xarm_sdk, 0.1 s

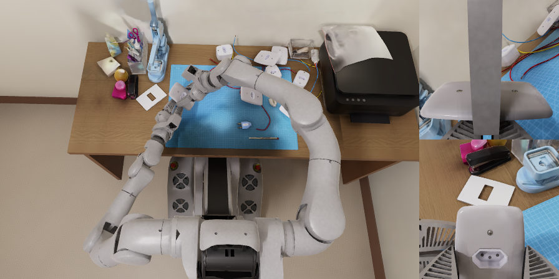R 596 157 115, 15 53 -83, 91 -40 -9, 84. L 602 175 85, 92 -30 -24, -38 -74 -55, 12. Camera -15 55 1252, 34 -1 -94, 1 -100 2
right.set_servo_cartesian([596.2, 157.1, 114.8, -173.6, -33.1, 62.6])
right.set_gripper_position(596)
left.set_servo_cartesian([601.9, 175.1, 85.5, -113.5, -52.9, -88.9])
left.set_gripper_position(84)

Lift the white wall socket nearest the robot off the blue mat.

right.set_servo_cartesian([596.3, 157.1, 114.9, -173.7, -33.1, 62.7])
right.set_gripper_position(705)
left.set_servo_cartesian([602.3, 174.4, 85.4, -113.4, -52.9, -88.9])
left.set_gripper_position(0)
